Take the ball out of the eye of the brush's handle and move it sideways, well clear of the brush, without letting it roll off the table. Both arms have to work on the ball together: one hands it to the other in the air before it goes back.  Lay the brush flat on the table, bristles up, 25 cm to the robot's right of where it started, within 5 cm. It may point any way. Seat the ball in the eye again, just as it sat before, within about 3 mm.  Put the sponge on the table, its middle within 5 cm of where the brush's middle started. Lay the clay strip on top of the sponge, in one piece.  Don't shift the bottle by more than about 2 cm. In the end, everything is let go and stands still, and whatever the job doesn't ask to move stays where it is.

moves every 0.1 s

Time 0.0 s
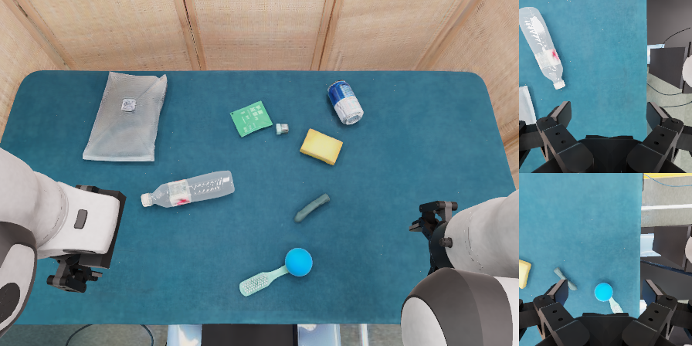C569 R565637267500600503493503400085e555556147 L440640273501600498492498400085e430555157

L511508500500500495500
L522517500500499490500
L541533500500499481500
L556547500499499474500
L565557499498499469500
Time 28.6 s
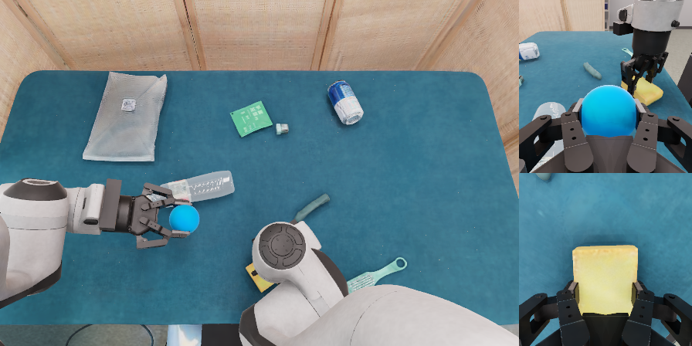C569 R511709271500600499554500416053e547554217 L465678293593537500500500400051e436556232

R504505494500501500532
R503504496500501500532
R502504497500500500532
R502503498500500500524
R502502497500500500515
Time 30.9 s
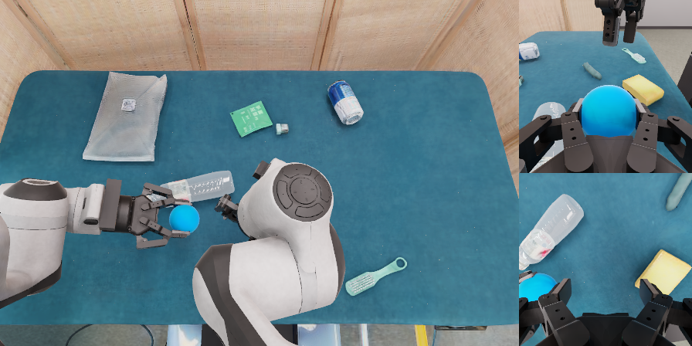C569 R494670290476597509587526459079e550548195 L465678293593537500500500400051e436556232

R443473518504465515500
R440484510503467514500
R445493503502472512500
R450498501501476511500
R462498500500482509500
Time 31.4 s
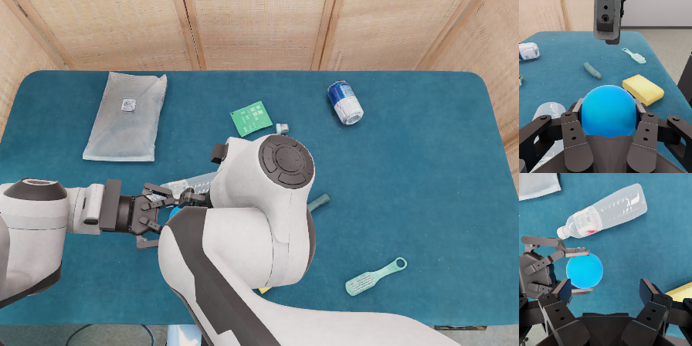C569 R477666294462592504592538492079e548549201 L465678293593537500500500400051e436556232

R471497499499487507500
R479495499499491506500
R484493498498494505500
R487493497498495505500
R489493497498496504500
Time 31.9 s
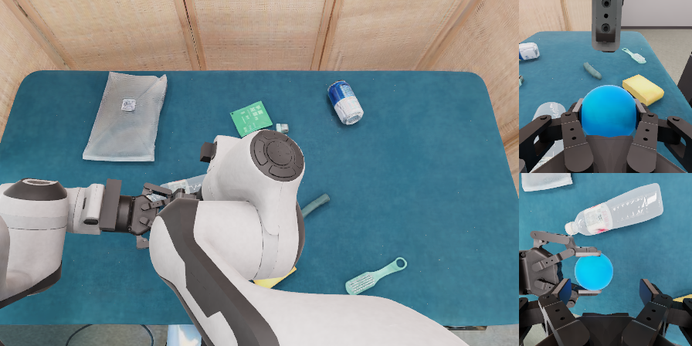C569 R473666294460592503592540497079e547550204 L465678293593537500500500400051e436556232

R489493497498496504500
R489493497498496504500
R491494498499497504500
R495496499499498503500
hold
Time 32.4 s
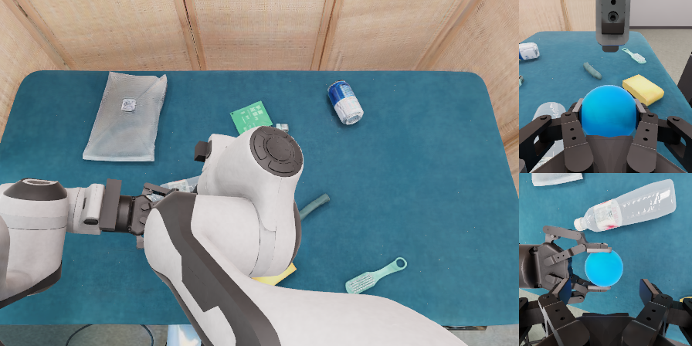C569 R470664293456590500590544500079e546550204 L465678293593537500500500400051e436556232

hold
R502501501
hold
hold
hold
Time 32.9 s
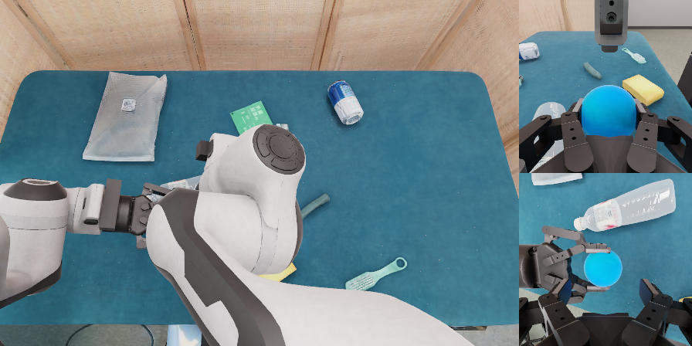C569 R471665293456590499590544500079e546550205 L465678293593537500500500400051e436556232

hold
R496506500
R493512501
R487523501
R483532503
R481536505
R481537505
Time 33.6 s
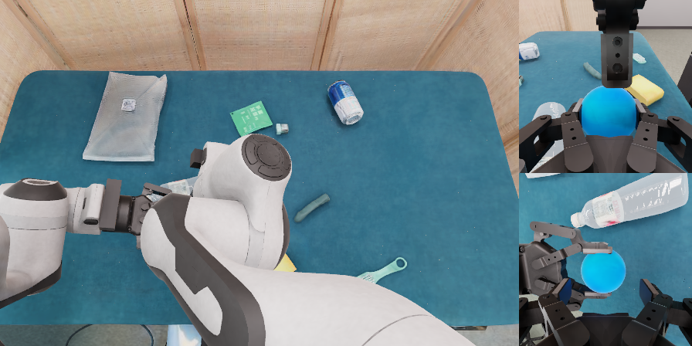C569 R467673292456590497590544499079e544552210 L465678293593537500500500400051e436556232

R483532506
R485526506
R488517506503501499500
R491511506503501499500
R494505505504501500500
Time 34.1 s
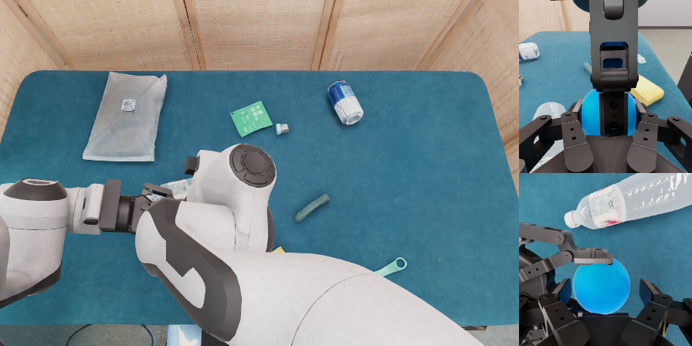C569 R463681293456590497590544499079e541556217 L465678293593537500500500400051e436556232

R496502505504501500500
R497501504504501499500
R498501504503501499500
R498501503503501499500
R498501503503501499500
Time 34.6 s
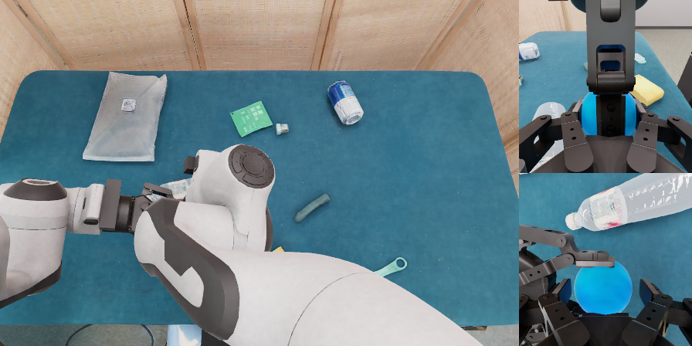C569 R462681293456590498590544499079e541556218 L465678293593537500500500400051e436556232

R498501502503500499460
R499502501502500499460
R501502501501500499460
R503501501500501499460
R502501500500500499460
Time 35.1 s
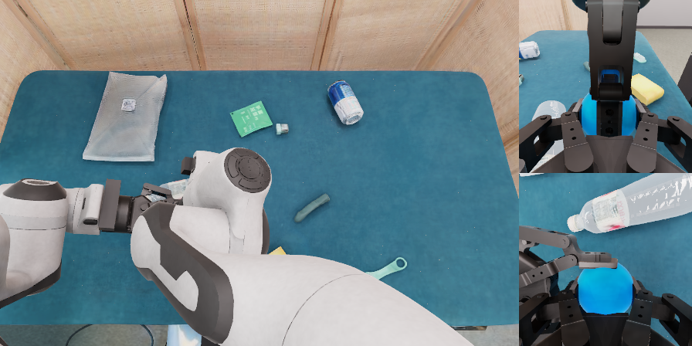C569 R461681294456590500590544500050e540556218 L465679293593537500501499400051e437556232

R502500500500500499460 L502499500
R502500500500500500460 L502499500
R502500500500500500460 L502498500
R502500500 L502498500
R502500500 L502498500
R502500500 L501498500
L501498500
L501498500
L501499500
L501499499
L501499499
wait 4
L501499499500500500534
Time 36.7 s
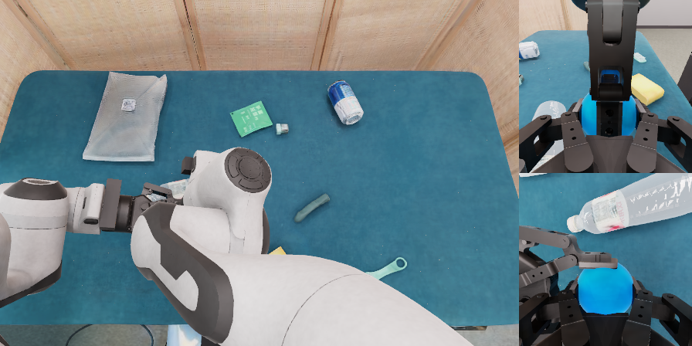C569 R461681294456590500590544500050e540556218 L465679293593537500500499400051e437556232

L501499499500500500534
L501499499500500500534
L499500500500500500527
L496502501500499501518
L495503500500499501510
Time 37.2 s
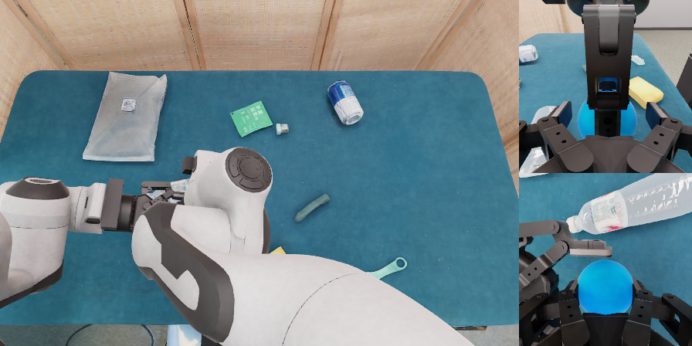C569 R462682294456590500590544500050e540556218 L467678293593536499499500400084e437556232

L495503500
L495503500
L495503500
L496503500
L497503500
L499502500
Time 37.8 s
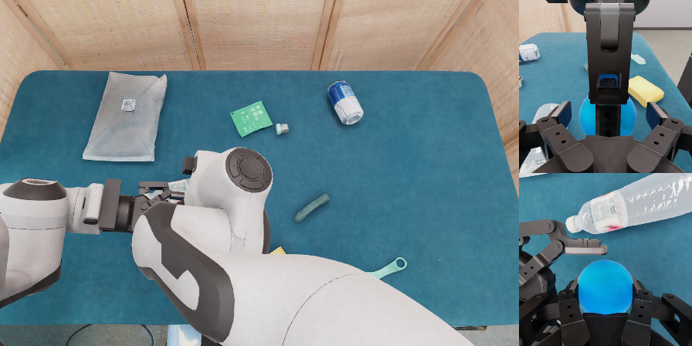C569 R462682294456590500590544500050e540556218 L465678293593536500500500400085e436556232

L500502500
R513499499 L495500500
R527499499 L490497500
R551499498 L486494501499500502460
R569498495 L483490502499499503460
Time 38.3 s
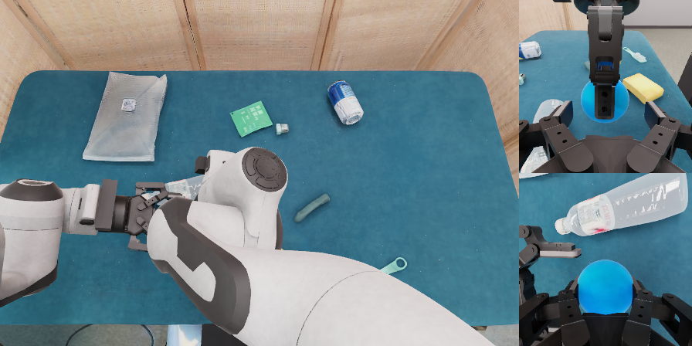C569 R470683295457590501590543501050e542555217 L463678293593538501501499400077e436556231

R582497488 L503493506496495512463
R587497481 L523497509493491520472
R587497474 L549501508491489525481
R585498470 L568502506490487526491
R582499467 L576504505490486526500
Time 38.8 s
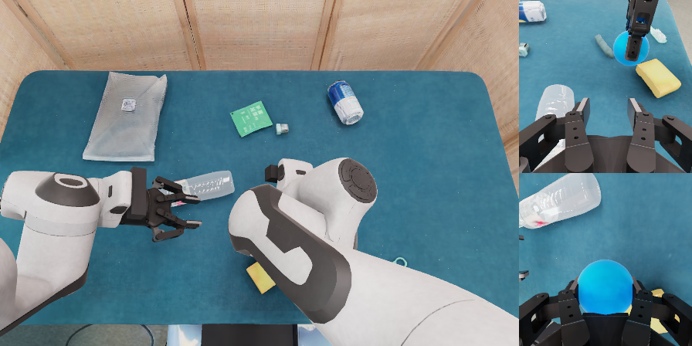C569 R504686291458591500591542501050e551551209 L472681298577563506514492401044e437551220

R581500466 L575507504490485526500
R579501466 L571510506491485526500
R579501467499501503490 L568512508491484526500
R578501468499501503490 L565513512491485525500
R552498476 L547511513494489519500
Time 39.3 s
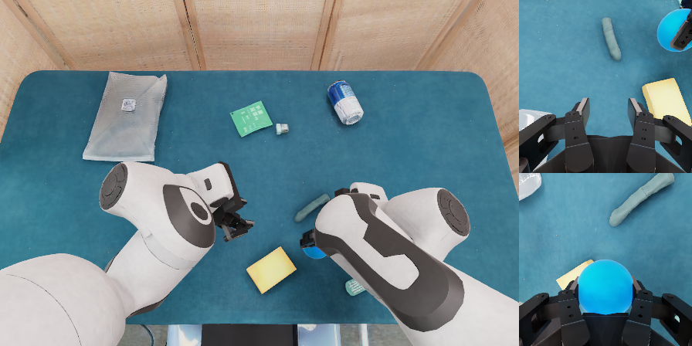C569 R536689281458591501591542499050e557548200 L498684298551586509535489407044e446550214

R553499477 L544514516494490518500
R531497484 L531514515495492514500
R543499481 L536515516495491516500
R530498485 L533514514496492514500
R545500481 L543515515495491517500
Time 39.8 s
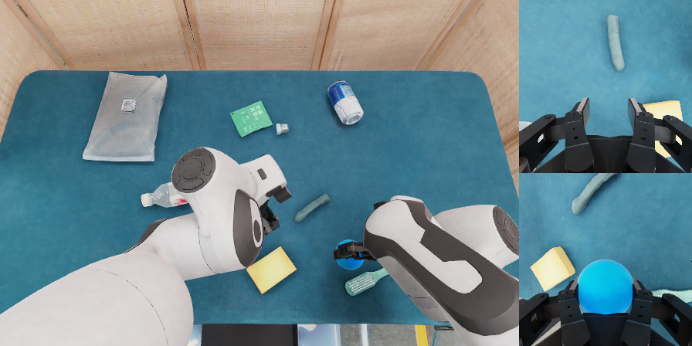C569 R553691275458591501591542499050e560548198 L510687300532594507546491412044e456553217

R532499485 L536513514497492514500
R546501481 L544516515495490519500
R557503478 L550519515492488524500
R564504476 L550523516492488523500e560537517
R565505476 L549526518495490520500e559541518
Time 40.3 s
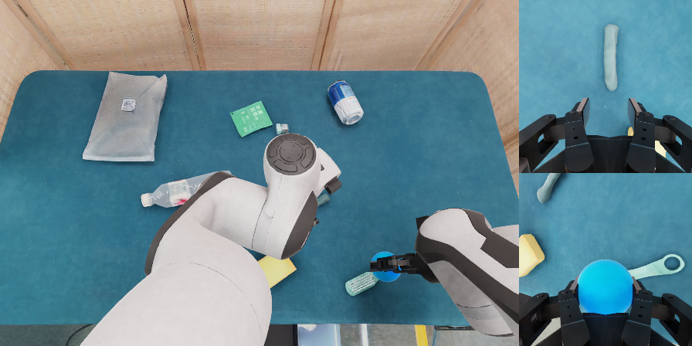C569 R574692268458591502591542499050e564548197 L526691302510599502558496419044e470560220

R553506481 L534532517497494514500
R542505487498499502490 L521536514498496509500
R527504493498499502490 L511530510499498506500
R517503497498499502490 L506523507499499504500
R508502499498499503490 L507512505
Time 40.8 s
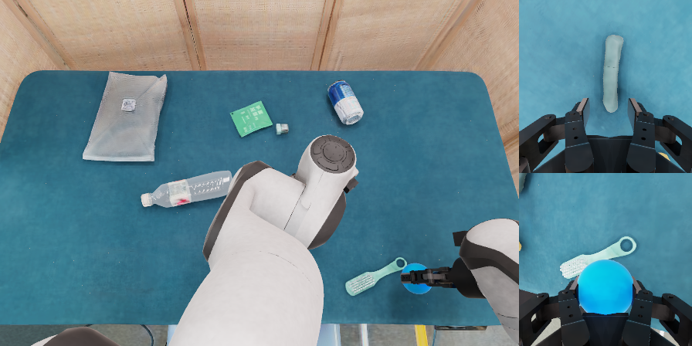C569 R588694263459591503591541499050e568548198 L531701304500600501561500421044e481568224

R503501500498498503490 L508505504
R501500500498498503490 L509502504
R501500500498499503490 L508502503
R501500500498499502490 L508502503
R501500500498499502490 L507503502
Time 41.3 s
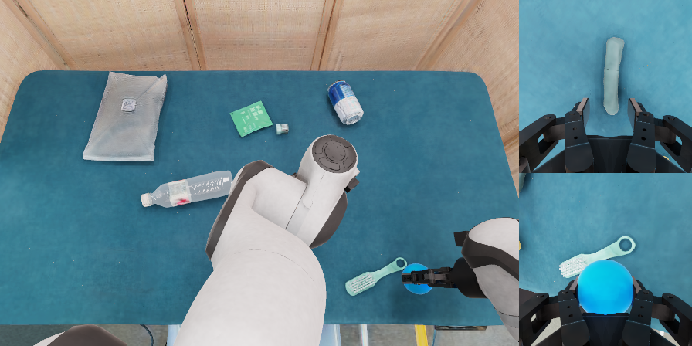C569 R588694263458591502591542499050e569548199 L531701305500600501561501421044e481569224

L506503502
L504503501
L502502501
hold
R498500501
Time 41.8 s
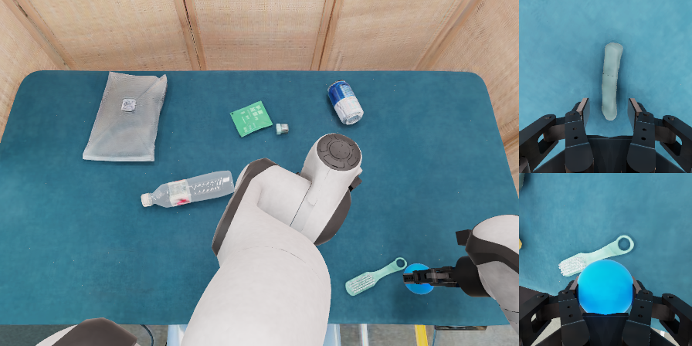C569 R589694263456590501590544499050e569549200 L533702306500600500562500421044e482570225

R498499501
hold
hold
hold
hold
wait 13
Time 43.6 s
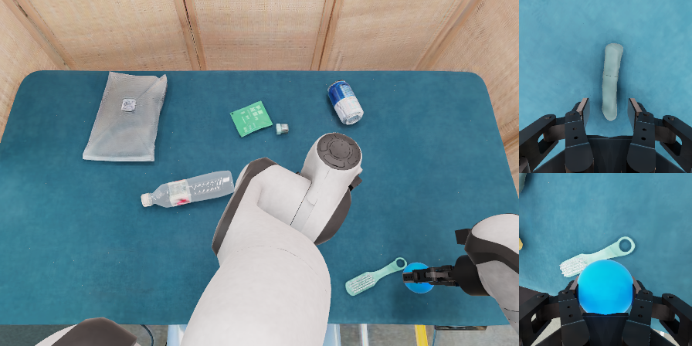C569 R589694264457590501590543499050e569549201 L533702306500600500562500421044e482571225

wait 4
R499506506 L503508503500503500500
R499511513 L508515507500506500500
R499519522 L510522509500506500500
R500526531 L511527513500505500500
R501531532 L510526514501503500500
R502534529 L508523513
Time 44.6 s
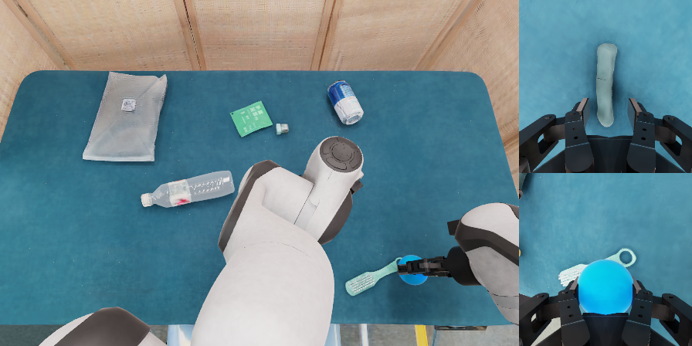C569 R587697269457590500590543499050e570550206 L534706305499600498559499419044e484573227

R503531521 L508517512
R504526515 L508512512502502498500
R504519512 L508509512502502498500
R504513510 L508507512502502498500
R503509510 L507508512502501498500
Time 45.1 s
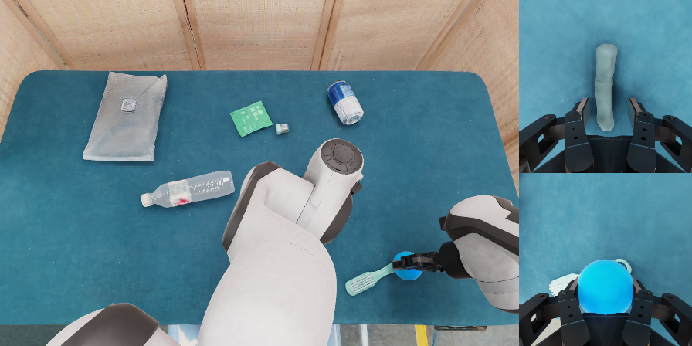C569 R588703271457590498590543498050e572553214 L534708305498600498559500419044e485574227

R503508510 L507508512502501498500
R503508510 L506508510501501498460
R502508509 L504507507501501499460
R502508507 L503504504501501499460
R502506504 L502501502500500500468
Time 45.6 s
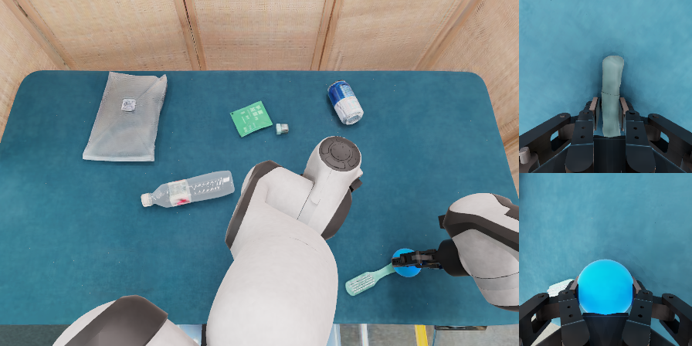C569 R588704273457590500590543499050e572554215 L536709308500600500558500418019e486576229

R502504502 L502501499500500500477
R502501501 L502502497500500500485
L502501497500500500486
R501498500 L502501497500500500486
R500498499 L502501497
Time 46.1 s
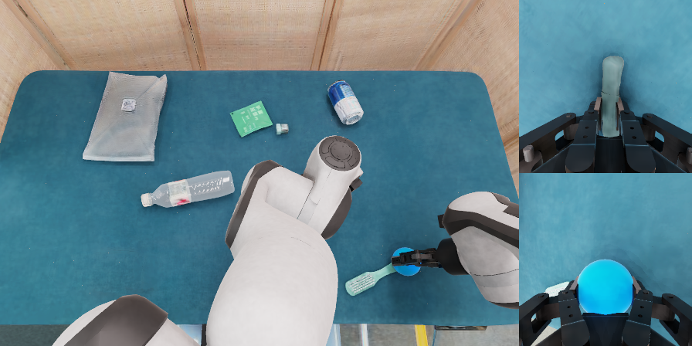C569 R588705273457590500590543499050e573554217 L536709308500600500558500418014e486576229

R500498499 L502501497
R499498499 L502501498
R499498499 L501501498
R499498499 L501501498
R499498499 L501501498
R499498499 L501501498
R499498499 L501501498
R499498499 L501501498
R499498499 L501501498
R499498499 L501501498
R499499499 L501501498
R499499498 L501501498
R499500498 L501501498
R499500498 L501501498
L501501498
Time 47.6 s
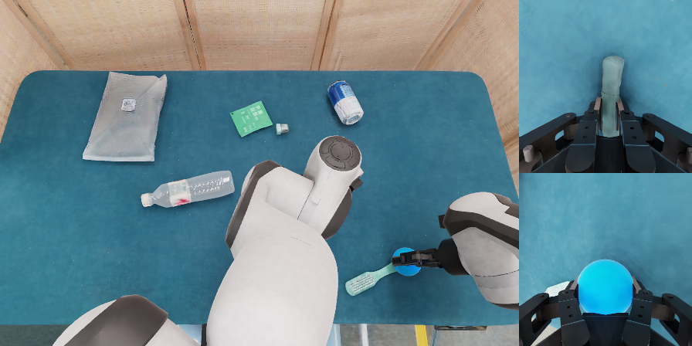C569 R588705273457590501590543499050e573554216 L536709308500600500558500418014e486576229

L501501498
L501501498
L501501498
R500504500 L501489498
R499507500 L501477498
R500507500 L497456493
R500507501 L491435488
R501507502500500500526 L473437468
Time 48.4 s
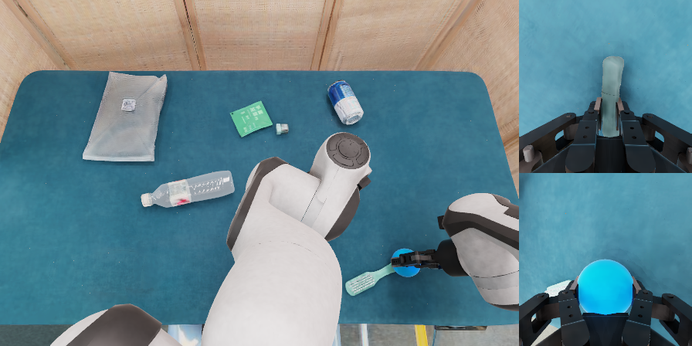C569 R588705273457590500590543499050e573554216 L539702308502600501556500417014e484573226

R501507502500500500526 L455446448
R501507502500500500526 L441465429498498502490
R501507502500500500519 L434480419498499502490
R502506502500500500511 L433487416
R502505502 L434490416
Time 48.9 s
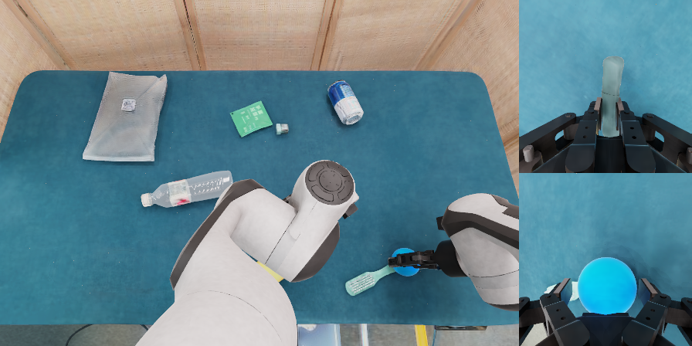C569 R587706272456590500590544499076e573555217 L525694288499600501555501417014e470559215

R503504503 L442497424
R503502504 L450504433
R505495503 L464514453
R507487502 L475521469
R514472500 L483519481
